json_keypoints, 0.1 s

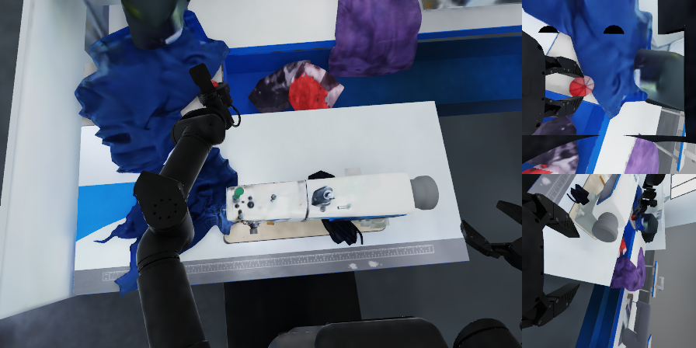R 268 -462 156, 76 28 -59, 37 -93 4, 108. L 741 234 22, 61 17 -78, 35 -93 7, 50. Camera 240 121 948, 21 -3 -98, -8 -100 1
{"right": {"points": [176.6, -494.9, 227.0, 244.4, -402.3, 154.1, 291.2, -521.1, 158.7]}, "left": {"points": [668.3, 213.5, 114.7, 753.3, 201.5, 23.9, 728.9, 266.7, 19.2]}}

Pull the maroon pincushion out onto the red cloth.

{"left": {"points": [653.2, 213.1, 117.4, 736.7, 205.4, 26.4, 715.5, 261.8, 22.2]}}
